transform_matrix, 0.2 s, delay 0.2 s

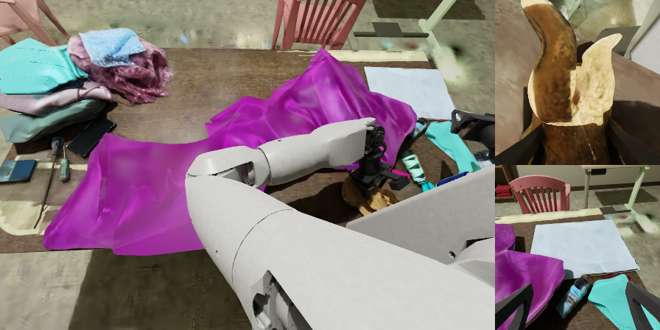R 430 -401 217, 91 -20 -37, -22 -98 1, 89. L 254 -119 66, -57 -30 -76, -47 88 0, 49. Camera 72 324 752, 40 -8 -91, -8 -100 5
right matrix: 0.359 -0.218 0.907 0.430 -0.075 -0.976 -0.205 -0.401 0.930 0.005 -0.367 0.217; gripper: 0.089
left matrix: -0.676 -0.469 -0.569 0.254 -0.358 0.883 -0.303 -0.119 0.645 -0.002 -0.765 0.066; gripper: 0.049

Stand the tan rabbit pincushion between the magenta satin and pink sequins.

right matrix: 0.361 -0.219 0.906 0.430 -0.076 -0.976 -0.206 -0.399 0.929 0.005 -0.369 0.216
left matrix: -0.676 -0.470 -0.567 0.258 -0.357 0.882 -0.306 -0.116 0.645 -0.004 -0.764 0.112; gripper: 0.044
